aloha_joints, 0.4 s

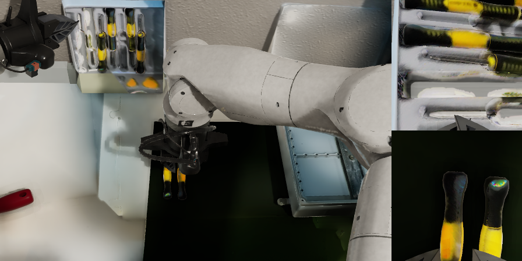R joints 7 -70 -38 -78 -4 -38 52, 436 -80 38, -10 1 -99, -6 100 2, 21. L joints 54 -63 -70 -73 38 -29 -37, 644 116 187, 66 -67 -33, -36 10 -93, 0. Camera -5 -7 922, 50 -10 -86, -5 -99 9
[0.943, -1.107, -1.213, -1.277, 0.663, -0.507, -0.653, 0.00, 0.117, -1.228, -0.663, -1.354, -0.072, -0.672, 0.911, 0.23]

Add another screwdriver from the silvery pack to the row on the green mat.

[0.943, -1.107, -1.213, -1.277, 0.663, -0.507, -0.653, 0.00, 0.140, -1.166, -0.603, -1.572, -0.668, -0.377, 0.670, 0.22]
